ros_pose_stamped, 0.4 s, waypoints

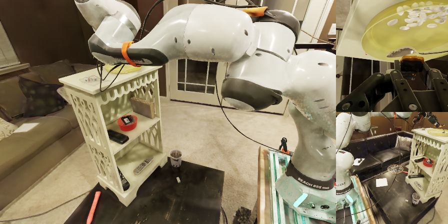R 790 -60 803, 31 -70 -64, 93 37 3, 33. Camera 254 561 963, 39 -76 -51, -90 -44 -3
pose: {position: {x: 0.7898, y: -0.0596, z: 0.8029}, orientation: {x: 0.512, y: 0.747, z: -0.224, w: 0.360}}
gripper: {position: 0.0325}

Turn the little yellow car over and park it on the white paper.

pose: {position: {x: 0.7927, y: -0.0595, z: 0.8017}, orientation: {x: 0.508, y: 0.747, z: -0.230, w: 0.361}}
gripper: {position: 0.0000}
